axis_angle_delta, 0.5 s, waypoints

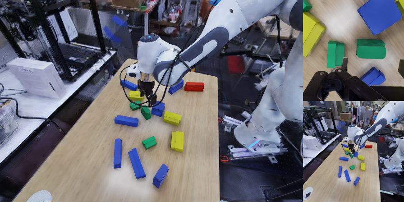R 570 -31 117, 1 -2 -100, -66 75 -2, 81. Camera 478 506 686, 8 -69 -72, -99 -16 5

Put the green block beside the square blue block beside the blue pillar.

position: -0.3 0.2 -8.7; rotation: 0.89 0.23 -0.39 1.2; gripper: 8.1
